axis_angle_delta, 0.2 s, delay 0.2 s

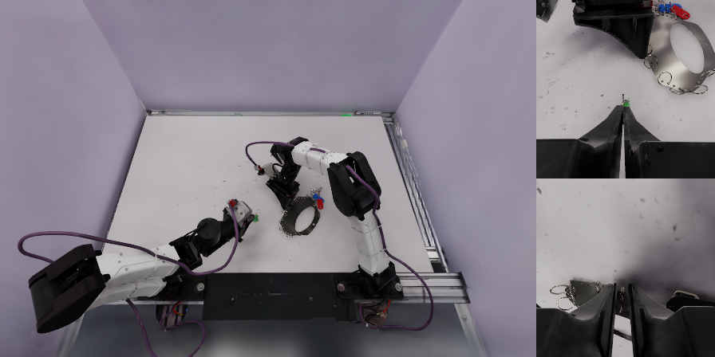R 285 -55 16, -28 28 -92, 73 -56 -39, 10. L 199 60 103, 67 -70 -25, -72 -69 -1, 4. Camera -110 11 854, 52 -1 -86, -1 -100 0

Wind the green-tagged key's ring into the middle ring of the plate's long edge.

right position: 1.4 0.6 1.0; rotation: 0.68 -0.63 -0.38 14.5; gripper: 1.0
left position: 0.0 0.0 0.0; rotation: -0.41 0.57 0.72 0.1; gripper: 0.0
